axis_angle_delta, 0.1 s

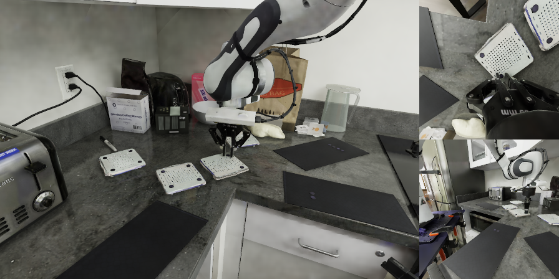R 688 57 35, -1 0 -100, 52 86 0, 21. Camera 42 357 447, 84 -30 -46, -33 -95 3

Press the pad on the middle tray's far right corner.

position: 0.2 0.0 1.0; rotation: -0.03 -1.00 0.00 0.6; gripper: 2.1
